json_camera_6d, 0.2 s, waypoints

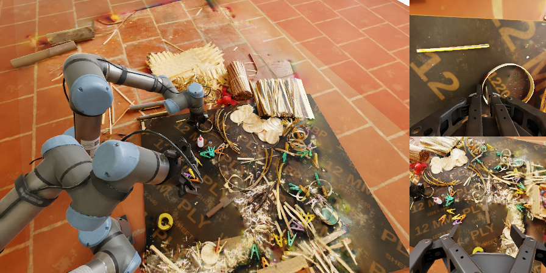R -42 123 654, 42 26 87, 46 76 -45, 88. L -43 -62 1247, 0 50 86, 97 -22 13, 12. Camera 1051, 0 -52 -85
{"right": {"position": [-0.042, 0.123, 0.654], "rotation": [0.779, -0.595, -0.200, 0.464, 0.760, -0.455], "gripper": 0.088}, "left": {"position": [-0.043, -0.062, 1.247], "rotation": [-0.254, -0.836, 0.486, 0.967, -0.219, 0.130], "gripper": 0.012}}

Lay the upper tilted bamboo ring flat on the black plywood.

{"right": {"position": [-0.042, 0.123, 0.654], "rotation": [0.779, -0.595, -0.200, 0.464, 0.760, -0.455], "gripper": 0.088}, "left": {"position": [0.007, -0.200, 1.214], "rotation": [-0.457, -0.820, 0.345, 0.873, -0.338, 0.352], "gripper": 0.016}}
